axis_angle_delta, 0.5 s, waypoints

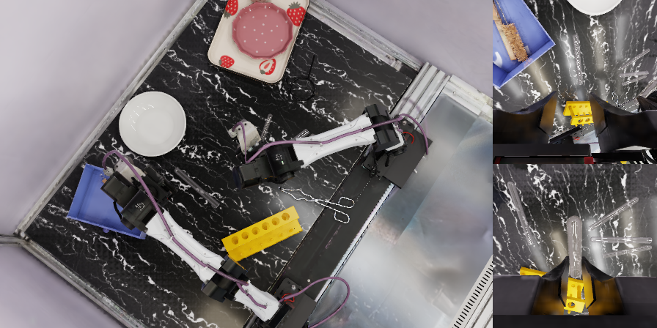R 297 6 164, 53 -12 -84, -28 -96 -4, 19. L 443 217 195, 25 -36 -90, -21 -93 31, 54. Camera 162 221 1494, 11 -15 -98, -82 -58 0

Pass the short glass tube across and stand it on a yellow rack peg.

right position: 1.8 1.2 3.0; rotation: -0.13 -0.55 0.82 20.4; gripper: 0.6
left position: -6.8 -7.1 2.7; rotation: -0.68 0.63 -0.38 15.9; gripper: 5.5
